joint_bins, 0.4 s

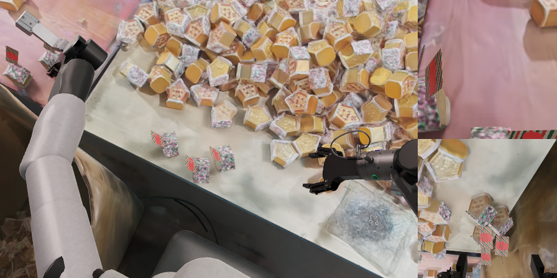R joints 102 42 -117 -90 -126 -14 -55, 411 -51 210, -12 57 -81, -98 -20 0, 65. L joints -47 46 43 -31 -108 6 59, 425 719 47, 2 64 -76, 100 -4 -1, 46. Camera 106 55 1101, 28 14 -95, 45 -89 0

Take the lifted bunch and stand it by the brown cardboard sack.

128 128 128 128 128 128 128 238 122 121 130 146 131 127 120 5
